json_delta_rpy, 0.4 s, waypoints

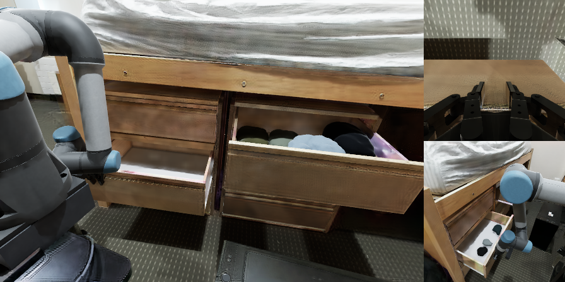R 381 331 -765, 26 6 -96, -21 98 0, 31. Camera -135 -374 -128, 83 28 -49, 34 -94 4

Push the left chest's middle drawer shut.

{"arm": {"position": {"x": 28.2, "y": 0.8, "z": -1.2}, "rotation": {"roll": 0.7, "pitch": -3.8, "yaw": -0.3}}}
